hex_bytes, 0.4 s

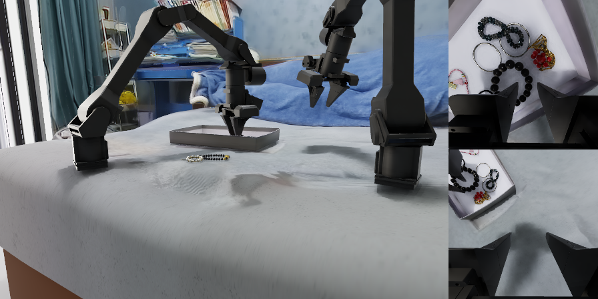R 279 45 929, -17 94 29, 87 0 50, 59. L 32 137 955, 0 100 0, 40 0 -92, 33. Camera 172, 0 19 98, 100 1 0

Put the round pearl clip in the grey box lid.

8008008008008008004FB6DA8D56737F98057939BC
